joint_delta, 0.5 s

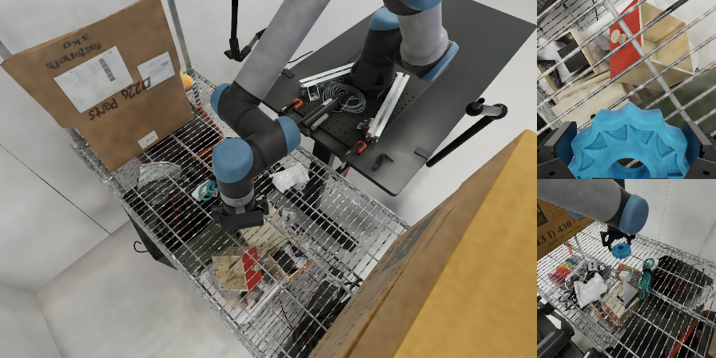R joints -188 -47 88 -131 -90 -61, 697 34 61, 0 0 -100, 79 -61 1, 72. Camera 887 294 781, -40 -35 -85, -66 75 0

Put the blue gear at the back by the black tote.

R506559421523503433479
